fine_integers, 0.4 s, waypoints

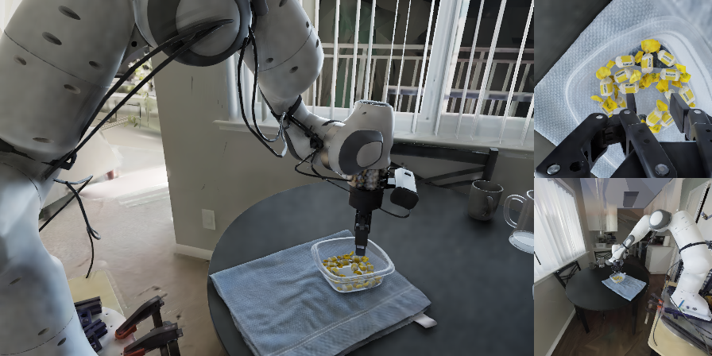R 650 -44 98, 3 -2 -100, -78 -62 -1, 36. Camera 62 -502 602, 51 75 -42, 82 -57 0
64992,-4360,9777,28211,-13663,581,3595

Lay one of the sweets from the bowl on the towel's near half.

66068,-4529,5390,28073,-13901,82,3645
